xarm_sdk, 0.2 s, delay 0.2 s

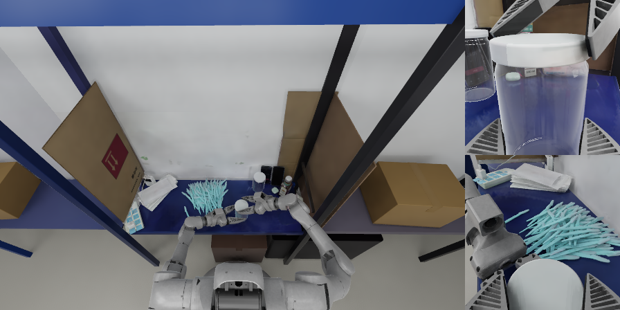R 511 -26 155, 23 77 -59, 96 -29 -1, 86. L 509 -25 53, 34 -90 -25, -93 -36 1, 88. Camera -74 7 1358, 63 2 -77, 2 -100 -1
right.set_servo_cartesian([511.3, -26.2, 154.6, -179.0, -53.9, 72.3])
right.set_gripper_position(611)
left.set_servo_cartesian([508.8, -25.3, 53.1, 178.0, -75.2, -67.2])
left.set_gripper_position(626)

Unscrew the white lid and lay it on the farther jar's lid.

right.set_servo_cartesian([513.1, -27.4, 160.4, -179.0, -53.6, 80.0])
right.set_gripper_position(537)
left.set_servo_cartesian([508.9, -25.5, 52.4, 177.9, -75.2, -68.5])
left.set_gripper_position(552)
